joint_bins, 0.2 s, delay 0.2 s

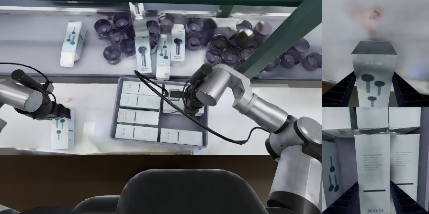R joints -57 -47 52 -97 -69 79 -118, 383 -117 91, 3 25 -97, 99 -11 0, 61. L joints -30 77 -35 -91 77 76 64, 324 419 79, 0 0 -100, 11 -99 0, 68. Camera 167 11 884, 25 -3 -97, 0 -100 3

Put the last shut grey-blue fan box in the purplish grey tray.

130 130 130 132 131 124 126 142 131 135 132 117 132 127 117 159
